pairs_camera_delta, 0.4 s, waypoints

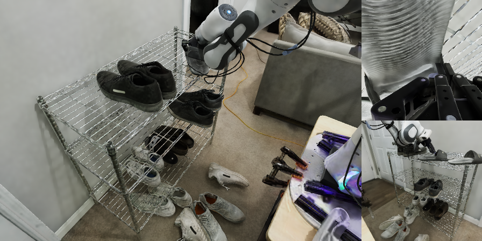R 38 -325 1033, -35 11 93, -93 -19 -33, 7. Camera 659, 2 -72 -69

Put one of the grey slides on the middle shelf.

position x=-11 y=-27 z=-25 rotation rx=+0.0 ry=+0.4 rz=-0.3 grip=-7
